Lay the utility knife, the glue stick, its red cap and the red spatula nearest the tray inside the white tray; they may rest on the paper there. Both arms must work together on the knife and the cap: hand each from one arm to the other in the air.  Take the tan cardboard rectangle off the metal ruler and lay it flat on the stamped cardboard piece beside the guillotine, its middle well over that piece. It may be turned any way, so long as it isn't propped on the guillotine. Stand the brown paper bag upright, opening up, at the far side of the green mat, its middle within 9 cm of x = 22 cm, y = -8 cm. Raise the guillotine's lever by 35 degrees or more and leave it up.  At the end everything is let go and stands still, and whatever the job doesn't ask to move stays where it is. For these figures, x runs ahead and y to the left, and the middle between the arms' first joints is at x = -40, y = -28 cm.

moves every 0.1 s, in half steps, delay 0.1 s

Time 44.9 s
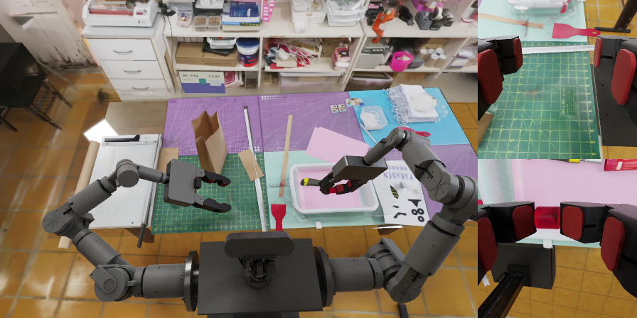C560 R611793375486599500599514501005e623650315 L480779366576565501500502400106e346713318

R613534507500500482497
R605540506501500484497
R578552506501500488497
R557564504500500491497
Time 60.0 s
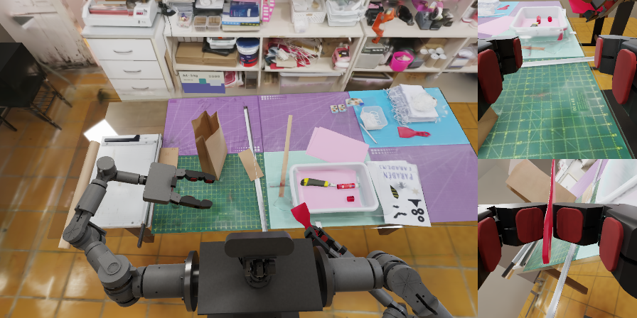C560 R571795334431504572550574545001e668731227 L461785374595531493491503400106e348739315

R543476517525482464499
R541478521525480464499
R541484527524478462499
R540490530522478463499
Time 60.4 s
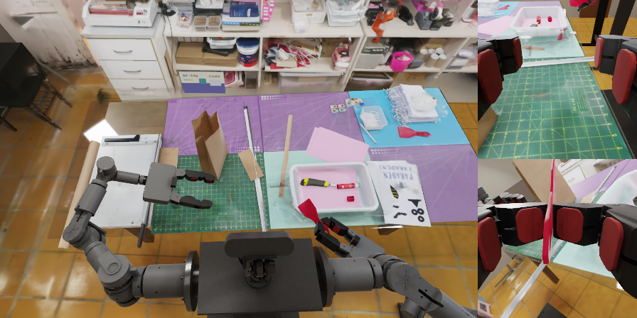C560 R581790339423511563559548564001e677719236 L461785374595531493491503400106e348739315

R540494534522478463499
R537496538522476463499e522464543
R536500543522476463499e520472548
R535502547523476465499
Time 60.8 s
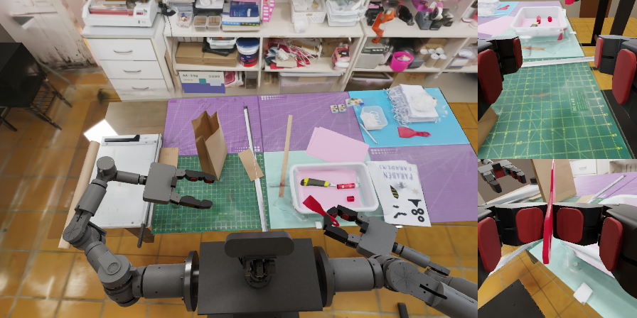C560 R588788346418521553557524578001e682710246 L461785374595531493491503400106e348739315

R533506551522474466499
R532506555521472464499
R529508557521472464499
R528510560522472466499
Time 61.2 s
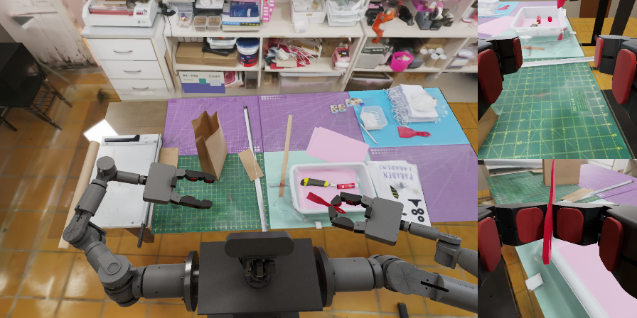C560 R596790359417538541541493591001e686703263 L461785374595531493491503400106e348739315

R528512564522472466499
R528510571522472466499
R526512574522470468499
R523516578522470468499
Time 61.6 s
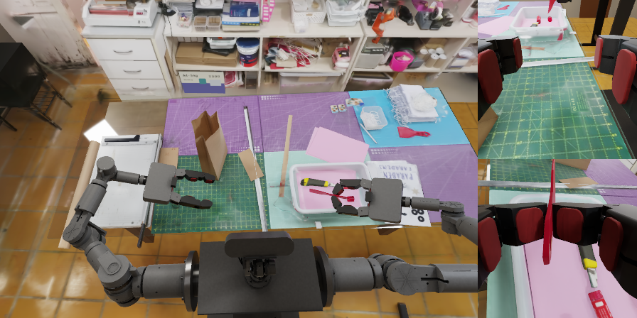C560 R602792372420551532521473594001e685696280 L461785374595531493491503400106e348739315

R521516587523470469499
R521520587523470469499
R510542550512482483499
R501562511503496496499
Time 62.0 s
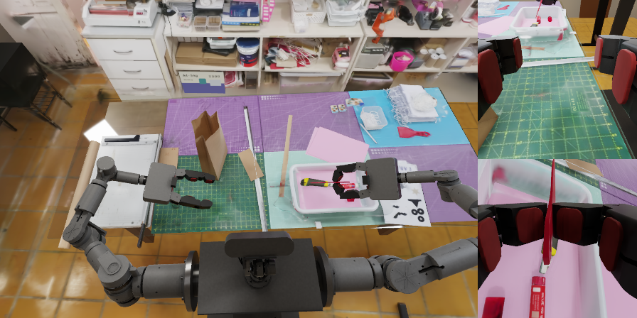C560 R607796390427563526494456590001e680690302 L461785374595531493491503400106e348739315

R501566497
R500560500
R500546500
R499540498
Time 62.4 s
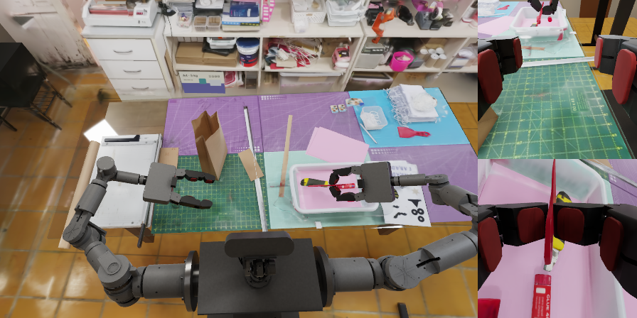C560 R606810389427563525493456590001e679695309 L461785374595531493491503400106e348739315

R501522497500500500540
R503508496500500500540
R500500500500500500540
R500498500500500500540
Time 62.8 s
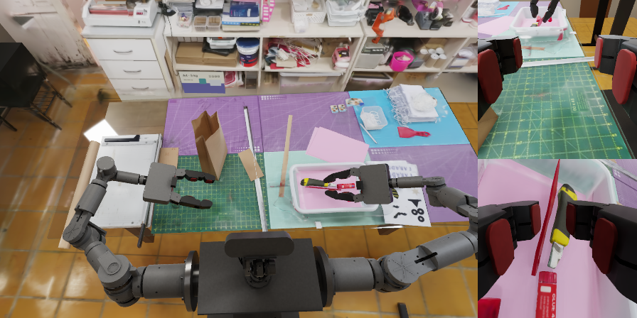C560 R607812390427564526493456589034e680699309 L461785374595531493491503400106e348739315

R499498498500500500540
R499500498500498500532e505508496
R500500500500500500531e505510497
R502502499498500501509
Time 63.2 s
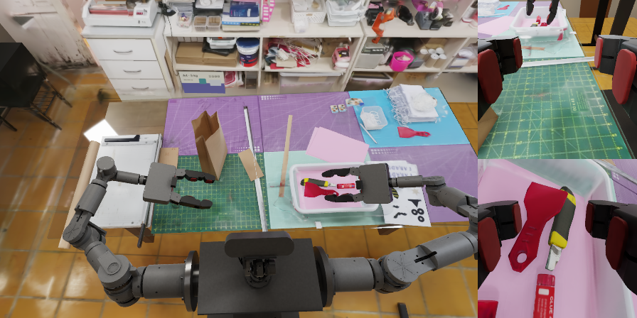C560 R607812390427563526493455589106e680699308 L461785374595531493491503400106e348739315

hold
hold
hold
hold
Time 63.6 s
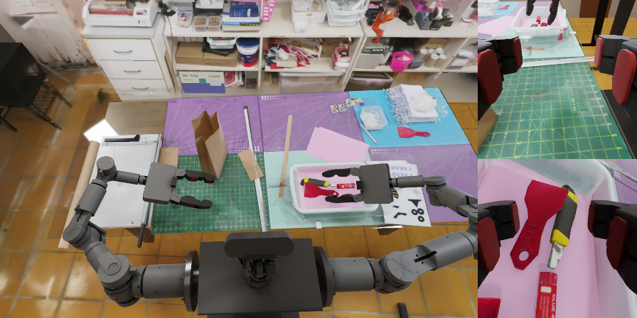C560 R607812390427563525493456589106e680699309 L461785374595531493491503400106e348739315

hold
hold
hold
hold
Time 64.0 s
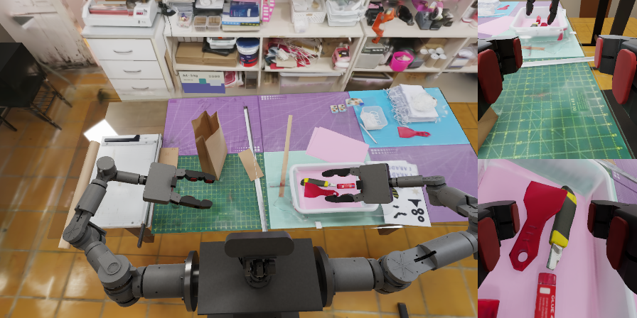C560 R607812390427563525493456590106e680699308 L461785374595531493491503400106e348739315

R500450500
R500400500
R455420527496512502500
R414462547488522503500
R397478553486526504500
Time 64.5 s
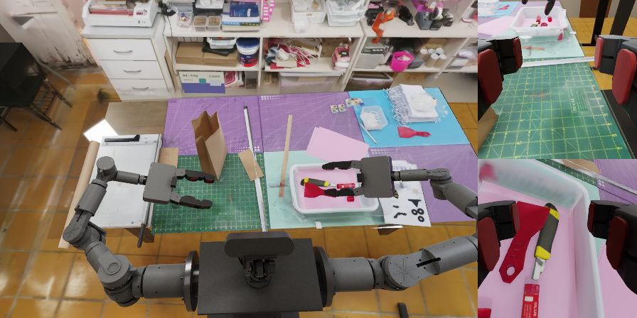C560 R601798393427563527499459591106e681694304 L461785374595531493491503400106e348739315

R398482552486528504500
R399482554487528506500
R397482554490528507500
R400488551492530506500
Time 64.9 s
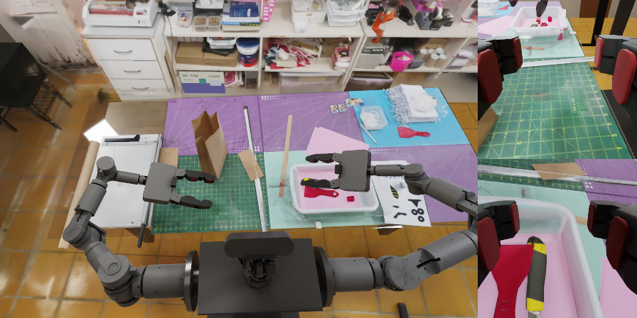C560 R576794406432563537522470593106e676691311 L461785374595531493491503400106e348739315

R401492548493530503500
R410502544498526501500
R418510543502522499500
R425520537502520499500
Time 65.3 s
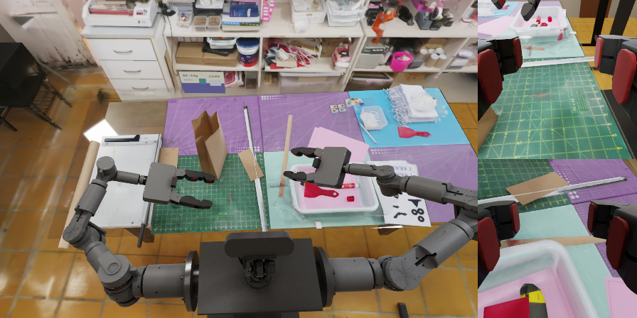C560 R557794416439563548540472587106e669692322 L461785374595531493491503400106e348739315

R427526534504520498500
R433532531506520499500
R432532529507520501500
R436530528510522507500
